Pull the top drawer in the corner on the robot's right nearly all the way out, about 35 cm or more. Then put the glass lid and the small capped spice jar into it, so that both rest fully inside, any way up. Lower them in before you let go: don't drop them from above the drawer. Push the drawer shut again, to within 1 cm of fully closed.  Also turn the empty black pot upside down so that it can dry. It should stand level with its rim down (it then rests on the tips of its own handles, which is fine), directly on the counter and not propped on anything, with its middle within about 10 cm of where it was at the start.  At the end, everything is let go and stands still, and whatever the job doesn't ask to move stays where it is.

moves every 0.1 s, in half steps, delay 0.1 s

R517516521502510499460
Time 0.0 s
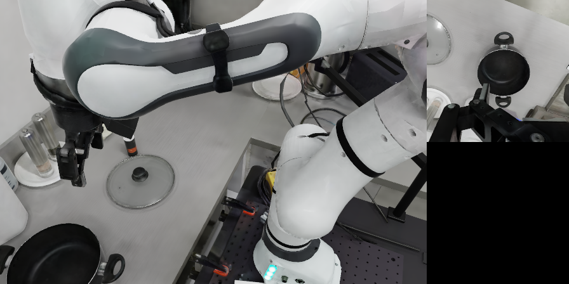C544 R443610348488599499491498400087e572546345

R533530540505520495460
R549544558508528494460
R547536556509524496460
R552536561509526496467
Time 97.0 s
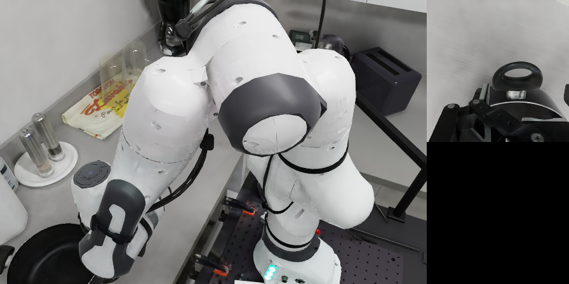C544 R436703349494600500491499400087e510550336

R512506495
R507502498
R504498499
hold
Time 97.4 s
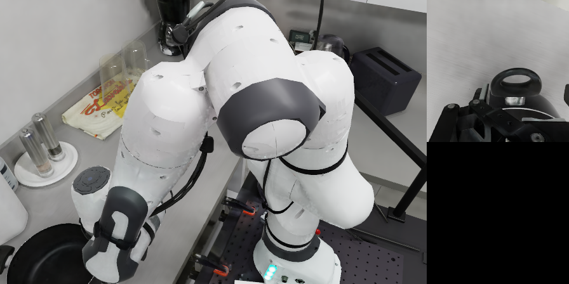C544 R437704349495600501491500400087e510550335

hold
hold
R501496498
hold
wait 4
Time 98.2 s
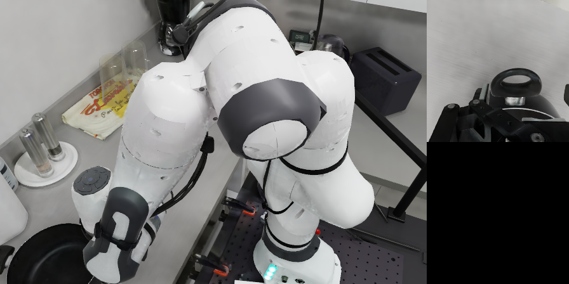C544 R437704349495600501491500400087e510550335

hold
hold
hold
hold
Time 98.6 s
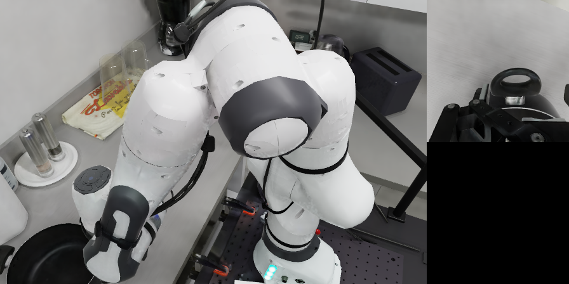C544 R437703349495600500491500400087e510550336

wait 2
R499524502
R497546503
R496568507
R493586513
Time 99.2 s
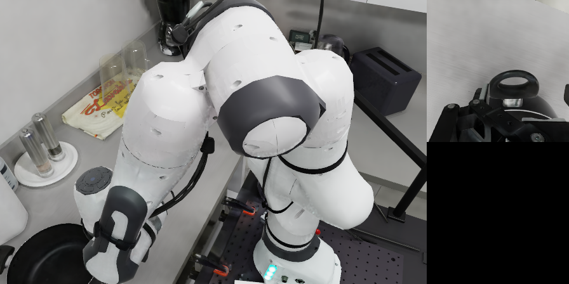C544 R438707348494600499490498400087e507552335

R488572513
R482572512
R477568508
R478562505
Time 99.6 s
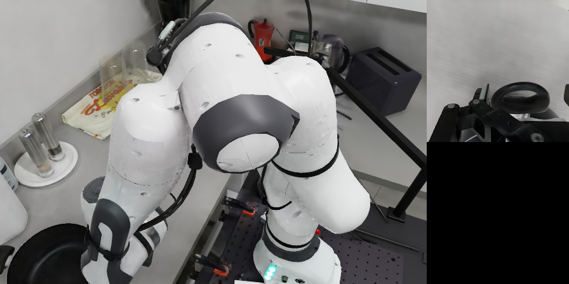C544 R438714349494600500490499400087e501555334

R474554506
R470546504
R468540504
R473534501
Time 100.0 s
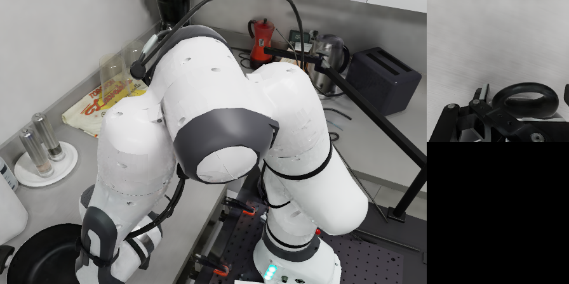C544 R435718350494600501491500400087e496559333

R477532500
R477530500
R478530498
R478530498
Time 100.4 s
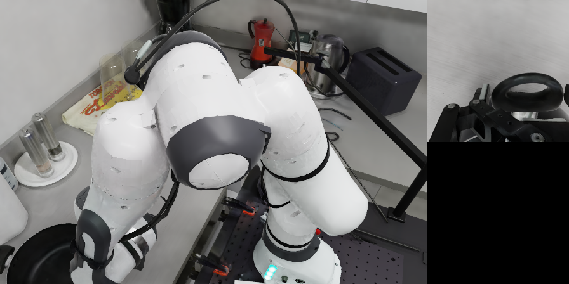C544 R432718350493600501491501400087e495561333

R484530500
R490528499
R496528499
R499526498
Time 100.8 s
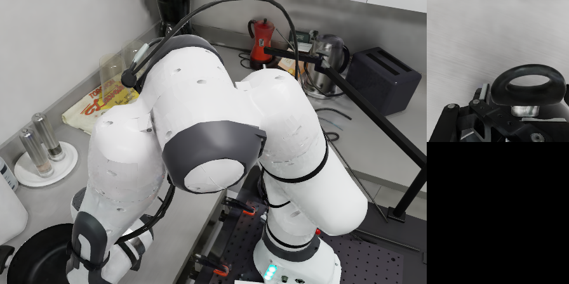C544 R430719351493600502491501400087e493562332

R499524498
R499524496
R499522496
R499518496
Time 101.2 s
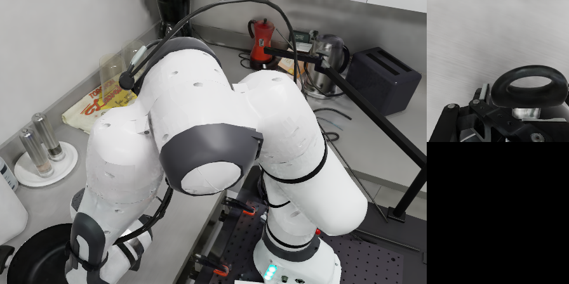C544 R430721351494600501491500400087e492563332

R499510498
hold
hold
R501496498
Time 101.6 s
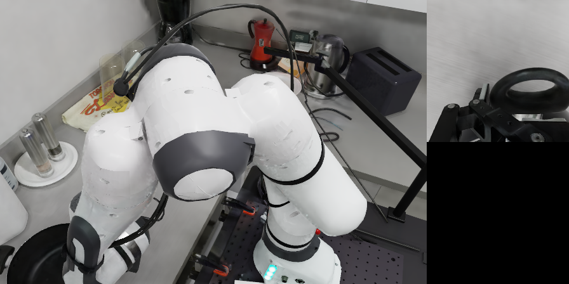C544 R430722350495600501491500400087e491564332

R502496499
R502496499
R502496499
R502496499
R502496499
R502496499
R502496499
R502496499
R502496499
R504496501
R504496501
R504498501
R504498501
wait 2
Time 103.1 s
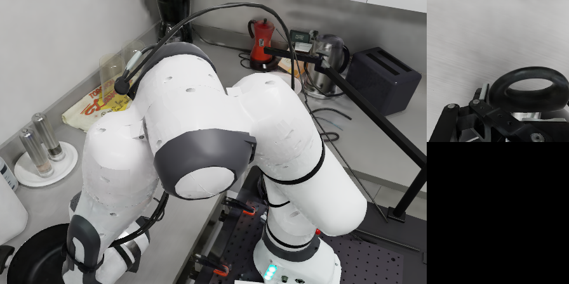C544 R430722350495600500491500400087e491564332

hold
hold
hold
R500500500502498501460
R500500500502498501460
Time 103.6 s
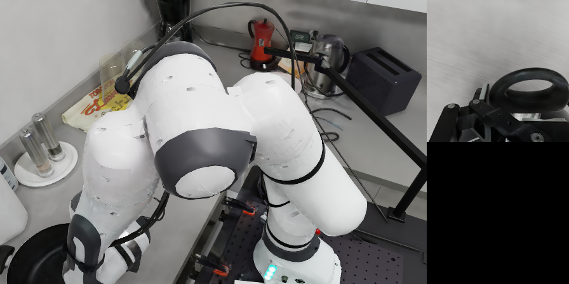C544 R430722350495600500491500400084e491564332

R500500500502498501460
R500500500502498501460
R500500500502498501460
hold
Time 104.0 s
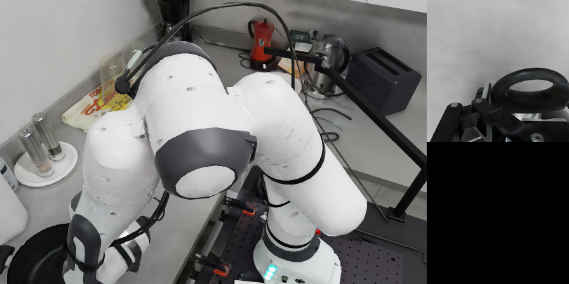C544 R430722350495600500491500400084e491563332

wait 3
R487472501502498515490
R475442502502498532490
R458404501501500535490
R448374503500498533490
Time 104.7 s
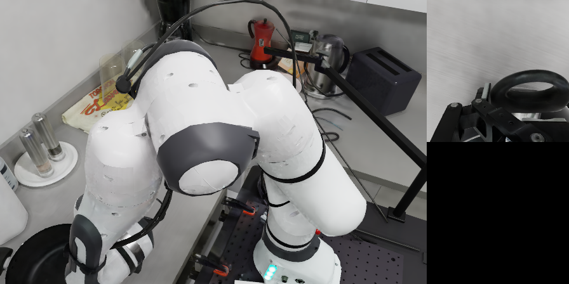C544 R428718350485599503493502400084e494561333

R434356507494498521490
R430350508491496512490
R429360512476496506490
R428374521462496502490
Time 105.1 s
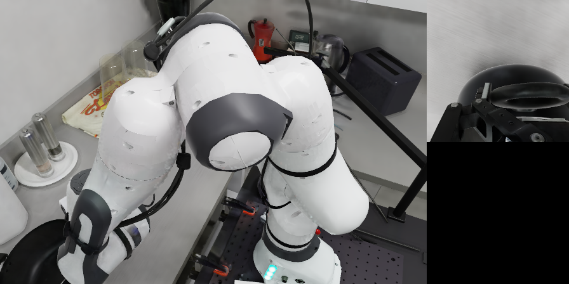C544 R418699352477597501498500400084e502554338

R425398534453496506490
R415412548449494513490
R416432550447496521490
R418448543447498528490
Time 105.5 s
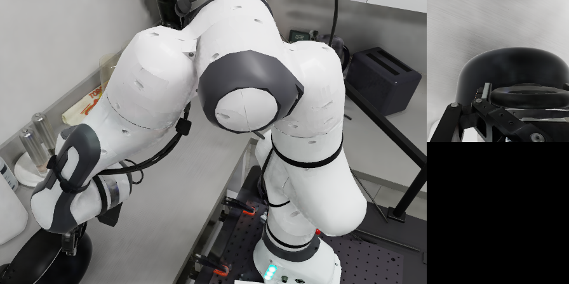C544 R410688360474593475500475403084e506550348

R423454534447498528490
R423454527447498528490
R429456527444498523490
R435458528443498520490
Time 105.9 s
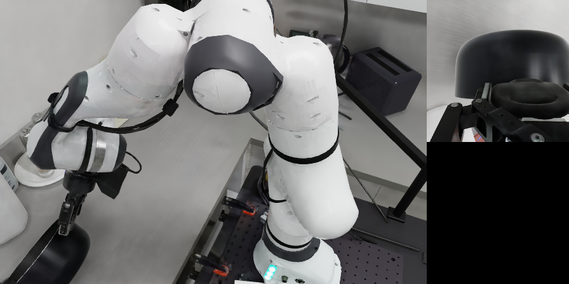C544 R405683365466581453506451413083e503551356

R457474528443496514490
R478486527442494508490
R502504523442494501490e440550569
R515514521440494499490e438558573
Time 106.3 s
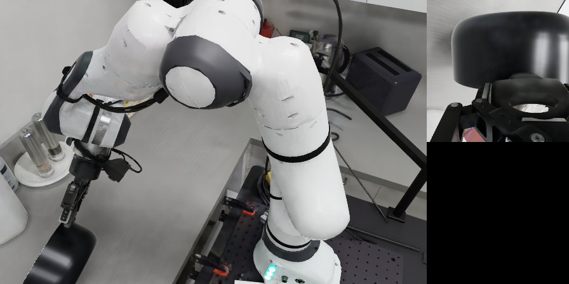C544 R408684368468566432509431428083e497556364

R529520516440496499490
R540524513443498497490
R525516507453500498490
R531516502455500497490
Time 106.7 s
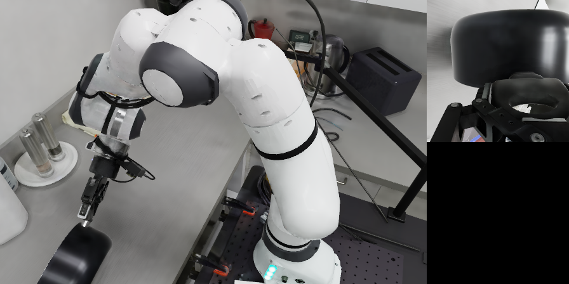C544 R416689371471551419509417445083e491562371

R536520497455502497490
R538520496458502495490
R548524498454502494490
R554530500452502494490
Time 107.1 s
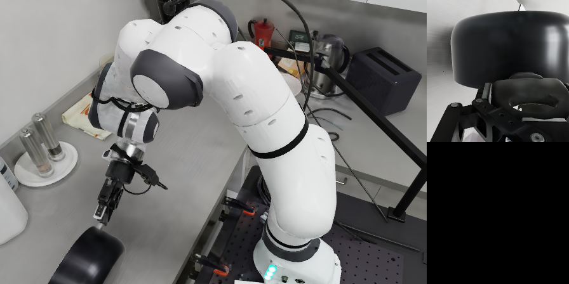C544 R425694370472538412506409459083e487569378

R549528501454502494490
R548532500452502487490
R546534500449504482490
R534540503446502476490
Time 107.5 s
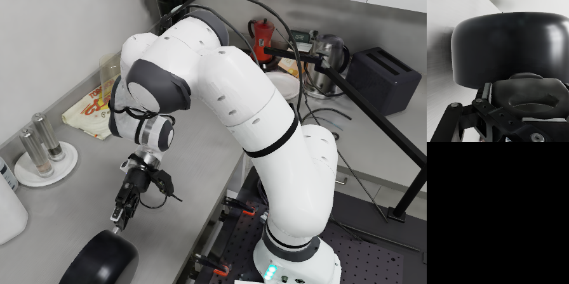C544 R435699369471522407501403476083e483579386

R525542507444502471490
R495544517446502463490
R472544528449502460490
R439536536456500453490e489612557
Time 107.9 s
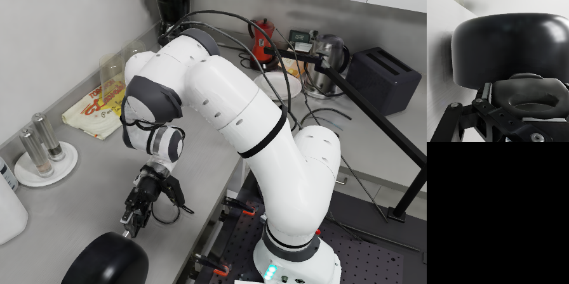C544 R437705371471504404484401501083e479592394

R418534538464500447490e493600544
R404534535473500445490
R396534533480500443490
R395538530484502442490
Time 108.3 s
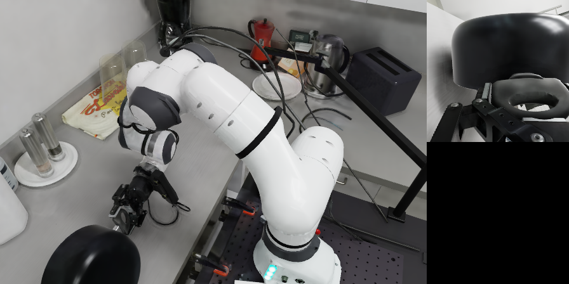C544 R426707375473500404459409511083e478601397

R397540529486506443490
R402542528490510444490
R404544528494514445490
R410544528498520446490
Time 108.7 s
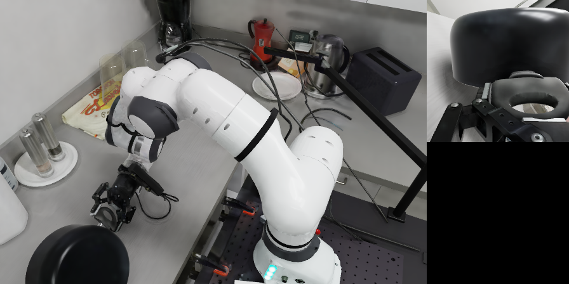C544 R416710378472505404438423515083e476604396

R416542530504524447490
R424540528509526451490
R433536528513526452490
R443530527515528452490
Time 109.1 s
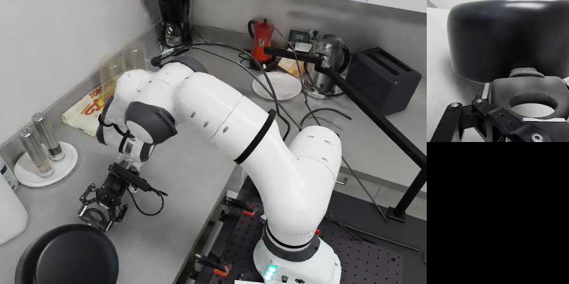C544 R406715380466516407422440518083e475604393

R450526526518528453490
R460522525518530453490
R472520521518530453490e498446460
R483518518519532451490e500446461
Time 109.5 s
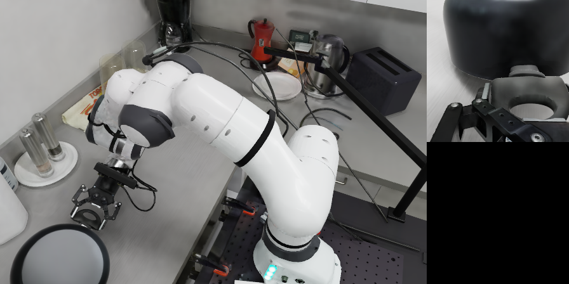C544 R401719383463534413412457520083e473599387

R492518516517532451490
R500522515515530450490
R505530512513528450490
R510544511511524449490
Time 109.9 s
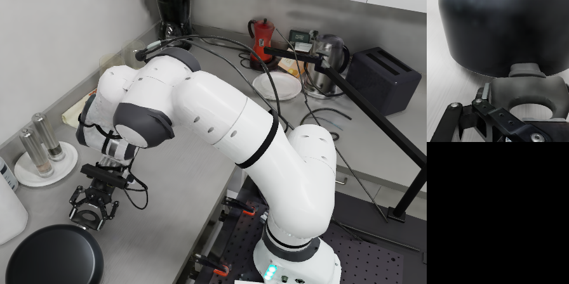C544 R400723384464551422407476528083e472594381

R511550507511522451490
R509542504508516461490
R505540503506512470490
R503540503504510478490
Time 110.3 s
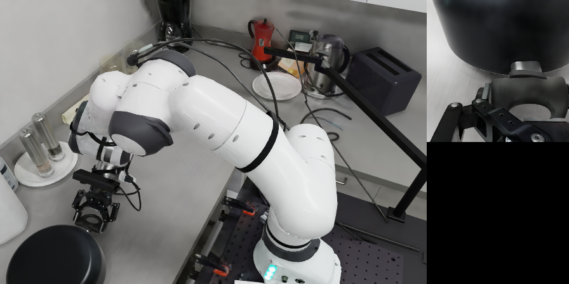C544 R401729385469562428406491533083e471593376

R503542505505508483490
R503542505504508485490
R499538504504506486490
R497534503501506488490
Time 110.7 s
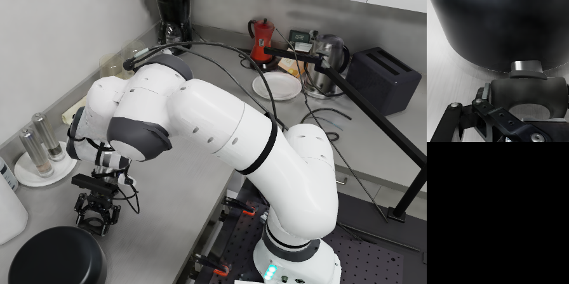C544 R403733385471567431406496535083e470595374

R495532503501504488490
R495534505503504488490
R493530504503504490490
R493524502501504490490
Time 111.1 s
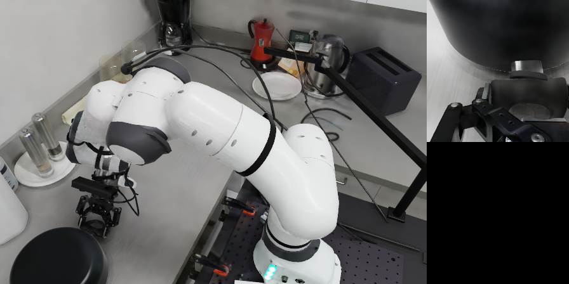C544 R403736385472568432406497535083e469596374

R493518502498504491490
R493514502498504493490
R491512504498504493490
R491512504498504493490
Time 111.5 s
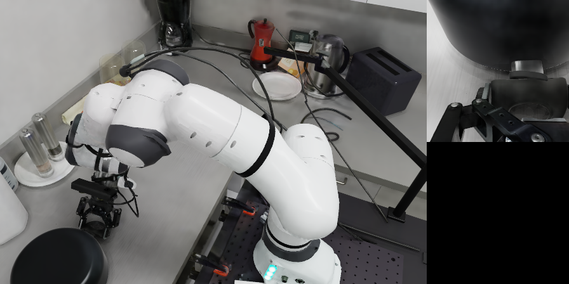C544 R403737385473569433406498535083e469597373

R491510504497504495490
R491508504
R493502502
R495498503
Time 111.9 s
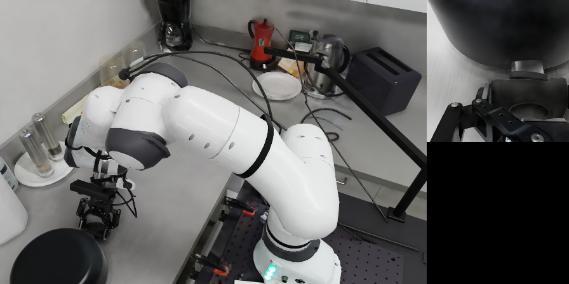C544 R402739385475570433407501536083e468599373

R498494501
R498494501
R500494500
R500494500
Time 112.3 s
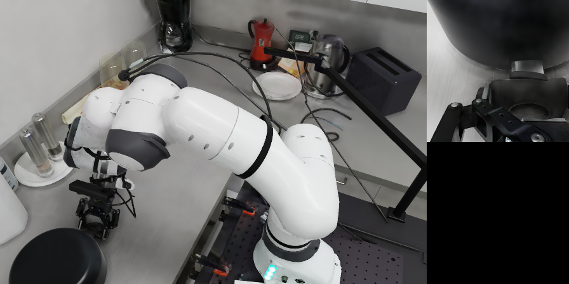C544 R402739386474570433407501537083e468599373

R500494500
R501494498
R501496498
R499496498
R499496498
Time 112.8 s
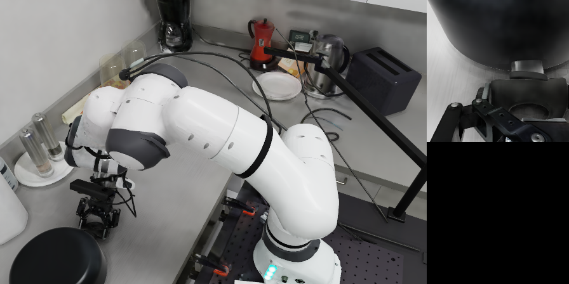C544 R402738386474569432407501537083e468599374

R499496498
R499496498
R499498498501500502514
hold
hold
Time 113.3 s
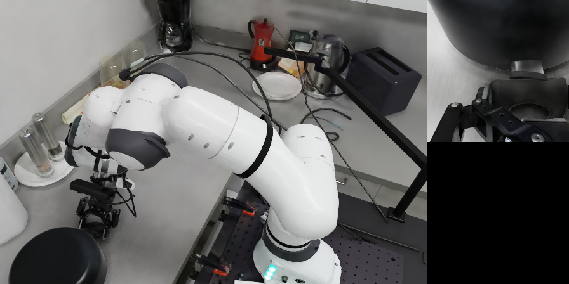C544 R402738386473569432407501537087e468599374

hold
R509506498
R513510499
R513512499
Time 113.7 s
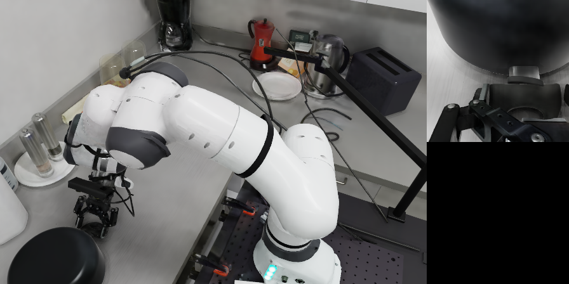C544 R401737386473568432407500537087e468598374

R511510499
R508508500
R504508501
R508484517
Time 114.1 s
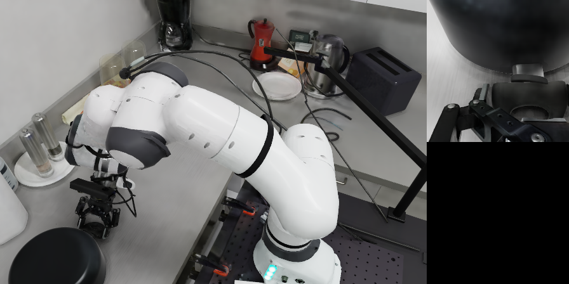C544 R402737386473568432407500537087e469598374

R512462532
R519438546
R523420554
R525398548
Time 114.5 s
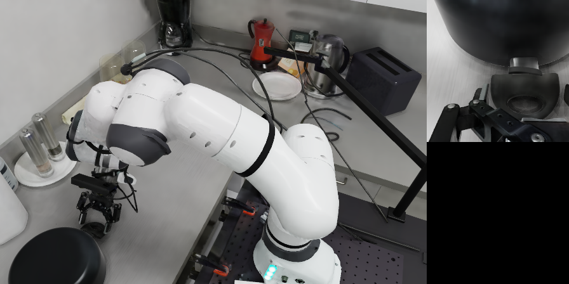C544 R403733391473570434407499537087e470594374

R526384544
R524368533495500497500
R522356526493500496500
R522348520493502496500
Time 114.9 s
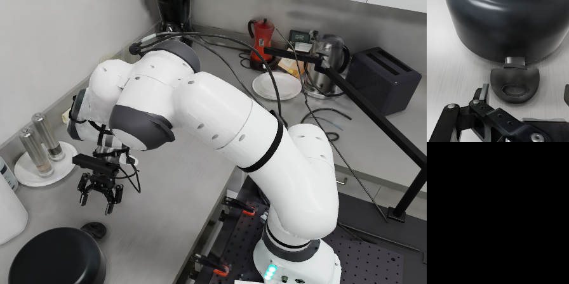C544 R405717398473570434407498536087e475585375

R520346518495502495500
R519388507495502495500e549428501
R515432498497502495500e535454501
R513470491496502493500
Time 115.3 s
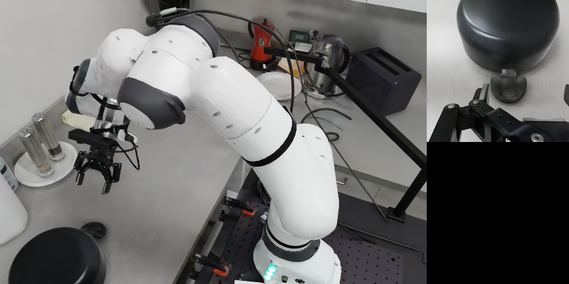C544 R407698402472569434407497536087e481575375

R510492492496500493500
R508500494498500493500
R503498497497500495500
R500496500
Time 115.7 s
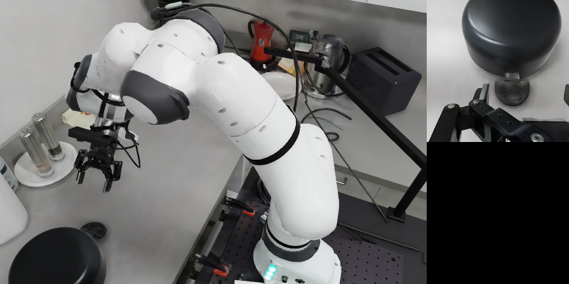C544 R408698400473569433407499536087e482572375

R499494504
R497492503
R497492503
R496494501
